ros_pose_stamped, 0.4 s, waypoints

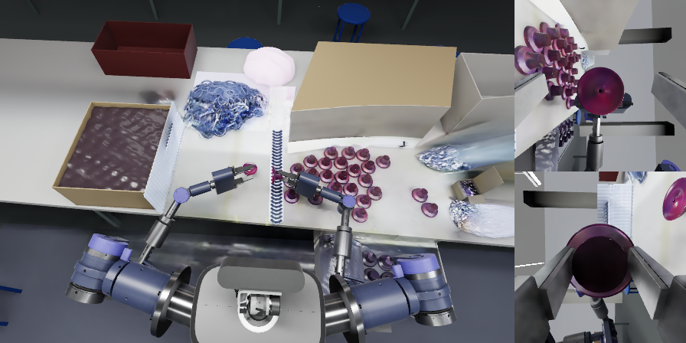R 515 -71 205, 37 93 -3, 1 -3 -100, 43. L 520 63 208, 42 -91 -3, -2 -4 100, 89. Camera -103 4 1314, 50 2 -87, 6 -100 1
right_pose: {position: {x: 0.5153, y: -0.0714, z: 0.2047}, orientation: {x: -0.705, y: 0.125, z: -0.139, w: 0.684}}
right_gripper: {position: 0.0425}
left_pose: {position: {x: 0.5203, y: 0.0634, z: 0.2082}, orientation: {x: 0.702, y: 0.140, z: 0.161, w: 0.679}}
left_gripper: {position: 0.0890}

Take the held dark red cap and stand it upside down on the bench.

right_pose: {position: {x: 0.5164, y: -0.0698, z: 0.2053}, orientation: {x: -0.696, y: 0.130, z: -0.135, w: 0.693}}
right_gripper: {position: 0.0004}
left_pose: {position: {x: 0.5154, y: 0.0309, z: 0.2069}, orientation: {x: 0.694, y: 0.151, z: 0.156, w: 0.687}}
left_gripper: {position: 0.0900}
